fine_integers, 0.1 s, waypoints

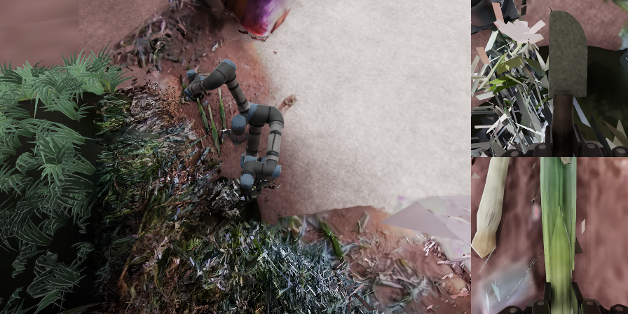R 130 -708 33, 8 34 -94, 97 -23 0, 23. L 284 325 361, -1 0 -100, 29 96 -1, 22. Camera 555 643 1993, -20 -33 -92, -85 52 0
12955,-70785,3274,-22729,-17947,-4107,2277,28386,32528,36100,-4641,-31009,82,2199

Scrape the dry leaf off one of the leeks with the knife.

12878,-70802,3307,-22716,-17925,-4111,33,30472,20669,39100,-3983,-31112,68,0
